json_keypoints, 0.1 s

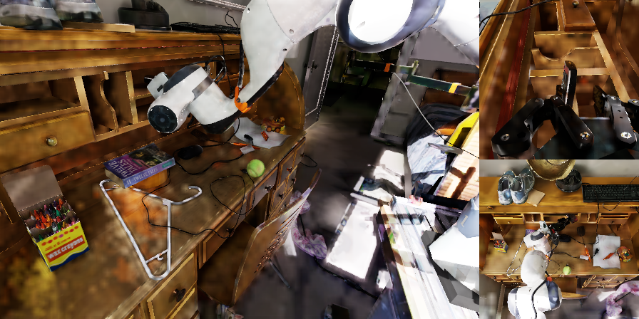R 811 -297 240, 35 -94 -2, 4 3 -100, 44. Camera 369 458 445, 25 -84 -48, -94 -32 7
{"arm": {"points": [768.2, -184.3, 241.5, 809.1, -297.6, 271.8, 811.9, -295.5, 207.5]}}

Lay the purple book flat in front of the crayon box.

{"arm": {"points": [739.9, -137.3, 238.0, 781.9, -250.2, 268.0, 784.8, -248.1, 204.4]}}
